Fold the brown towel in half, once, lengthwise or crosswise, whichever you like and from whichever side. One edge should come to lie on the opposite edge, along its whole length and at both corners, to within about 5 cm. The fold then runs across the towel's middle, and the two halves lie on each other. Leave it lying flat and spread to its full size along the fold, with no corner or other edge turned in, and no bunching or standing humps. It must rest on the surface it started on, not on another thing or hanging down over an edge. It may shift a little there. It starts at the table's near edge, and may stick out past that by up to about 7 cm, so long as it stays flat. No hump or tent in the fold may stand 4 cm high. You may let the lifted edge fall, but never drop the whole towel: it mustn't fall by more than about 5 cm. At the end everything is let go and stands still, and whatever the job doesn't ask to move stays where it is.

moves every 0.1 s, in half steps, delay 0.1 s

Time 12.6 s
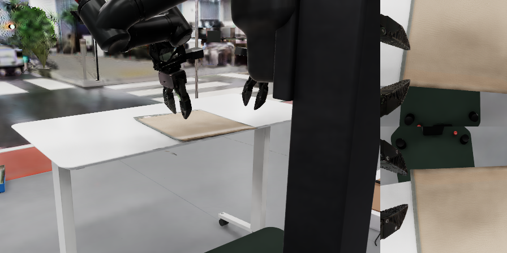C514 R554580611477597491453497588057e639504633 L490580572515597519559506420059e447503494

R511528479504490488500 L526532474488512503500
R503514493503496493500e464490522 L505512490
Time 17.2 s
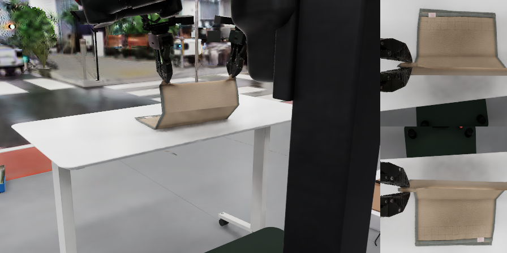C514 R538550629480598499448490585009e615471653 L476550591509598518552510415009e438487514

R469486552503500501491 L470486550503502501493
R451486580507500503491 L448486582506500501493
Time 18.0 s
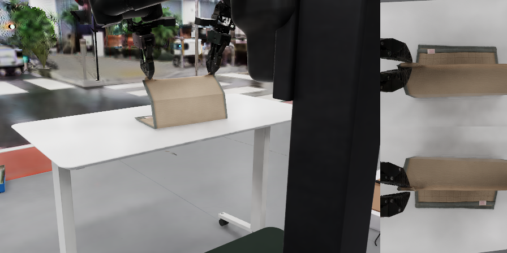C514 R517551663476597506449482584009e607463654 L456552625506597524551517416009e440487530

R454582581504500502491 L447580581504500502492
R463598568503500501491 L451596569504498502492
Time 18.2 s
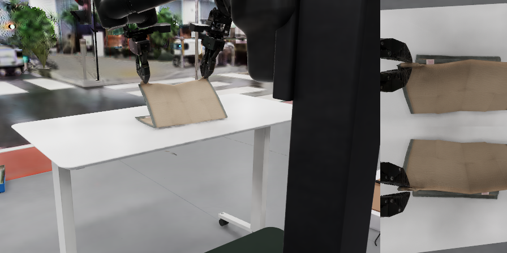C514 R511558672474596508449479583009e602466655 L451558634505596526550520416009e442490536

R468608562503502501491 L458604562504498502493
R478600540e462566488 L470596538
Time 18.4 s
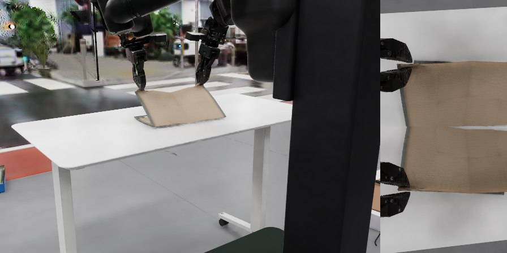C514 R507567680473596510449477583009e597471654 L446567642504596528550522416009e445493541

R487586527503502501491e474560488 L479584523501496502493
R490560511 L489560512
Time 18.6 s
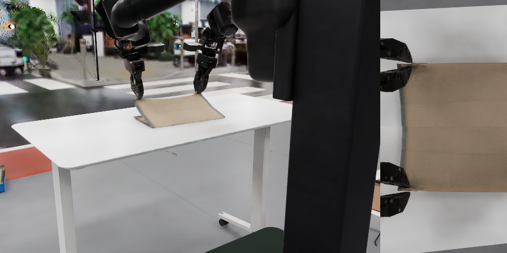C514 R505576684473596512449476583009e593477653 L443576646503596529550523417009e449496544

R494542502 L494544506
R497520499 L498520504
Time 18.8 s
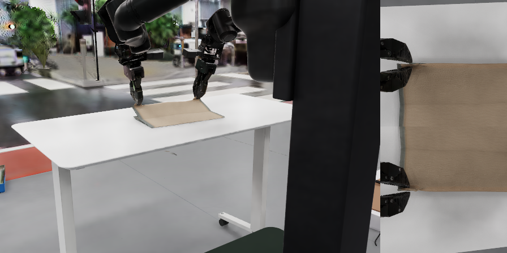C514 R505581685473596512450476583009e592480652 L442581647503596529551524417009e451498546

R498510497 L500508500
R498504497
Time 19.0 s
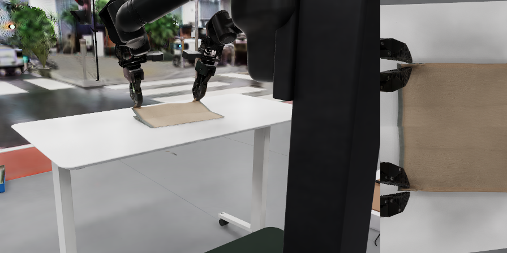C514 R504583686473596512450476583009e591481652 L442583647503596529551524417009e451499547

R500504496
R500502496
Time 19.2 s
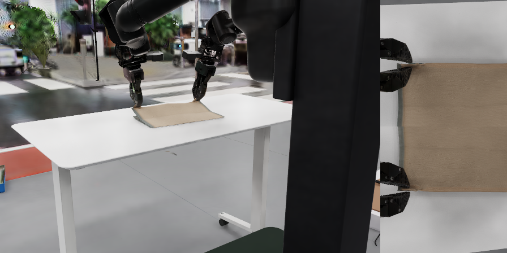C514 R504583685473596512450476583009e591481652 L442583647503596529551523417009e451499547

R500502496
R500502496
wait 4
R499496498500500500540 L500498500501500502540
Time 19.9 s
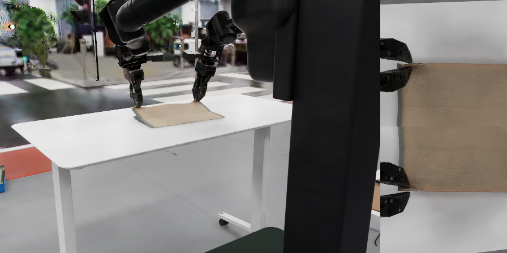C514 R504583685473596512450476583009e591482652 L442583647503596529551523417009e451499547

R501494497500500500540 L502494499501500502540
R511458484500500500540 L512458481500502500540
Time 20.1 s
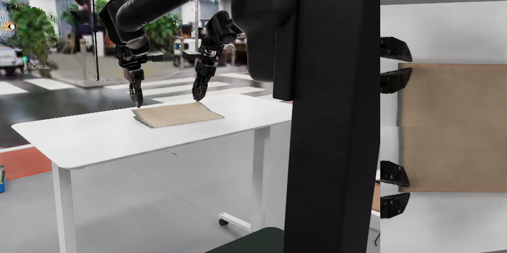C514 R504583685473596511450476583021e591481652 L442583647502596529551524417022e451499546

R521422473501500502540 L518424465500500500540
R518394465502498503540 L523398465503500501540
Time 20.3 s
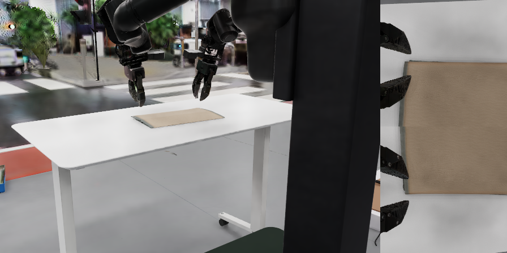C514 R507579682474596511450477583048e594479653 L443579643502596528551523417048e449498543

R519392462501498502540 L532394468503502501540
R509432477501498502527 L522434482502502499528
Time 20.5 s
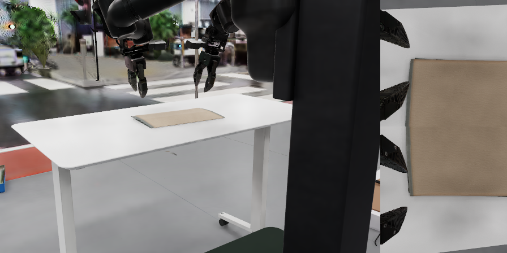C514 R509569678473596511450476583072e599474654 L446569640502596528551523418073e445495539

R500472496501500502515 L508474497502502499515
R502498503502500499506 L501498497500500500506
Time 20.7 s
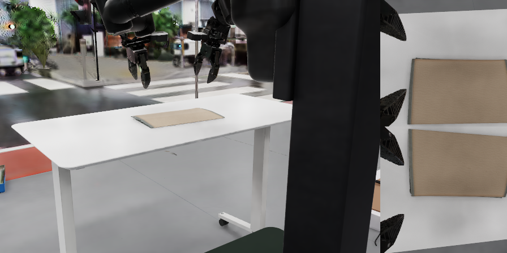C514 R509563676472595511449476583091e601471654 L447563639502596529551524417091e444493537

R500500504
hold
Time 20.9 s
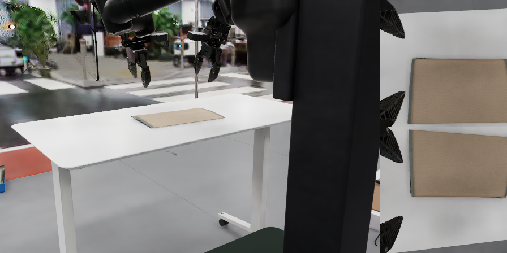C514 R509564676473596511449476583094e601471654 L447563638502596529551524417095e444493537

hold
hold
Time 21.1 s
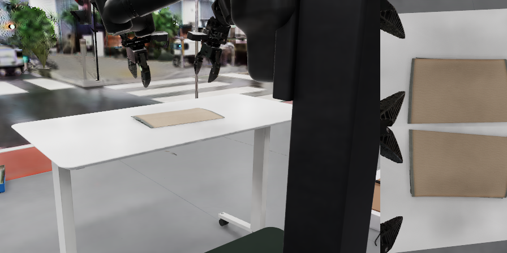C514 R509564676473596511449476583094e601471654 L447563638502596529551524417095e444493537

hold
hold
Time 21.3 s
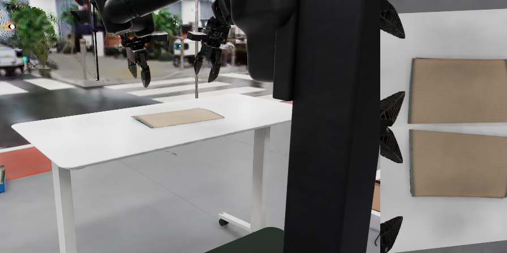C514 R509564676473596511449476583094e601471654 L447563638502596529551524417095e444493537

hold
hold
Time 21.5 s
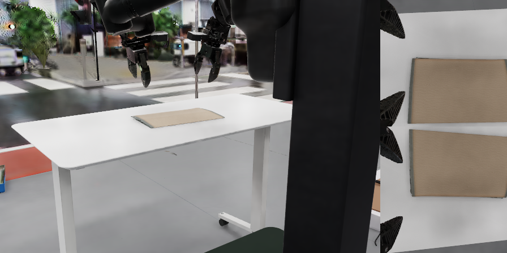C514 R509564676473596512449475583094e601471654 L447563638502596529551524417095e444493537

hold
hold
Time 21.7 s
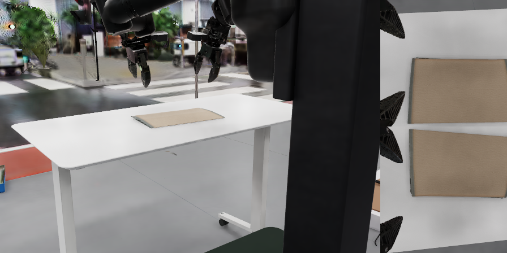C514 R509563676473596512449475583094e601471654 L447563638502596529551524417095e444493537

hold
hold
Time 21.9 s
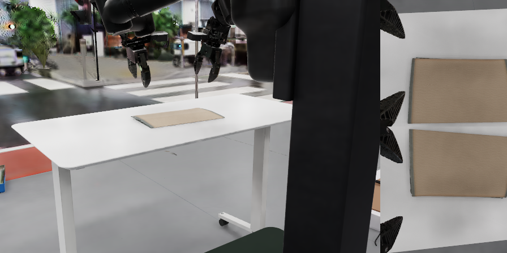C514 R509563676473596512449475583094e601471654 L447563638502596529551524417095e444493537

hold
hold
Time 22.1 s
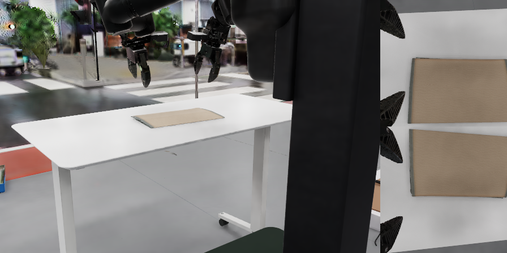C514 R509563676473596512449475583094e601471654 L447563638502596529551524417095e444493537

done
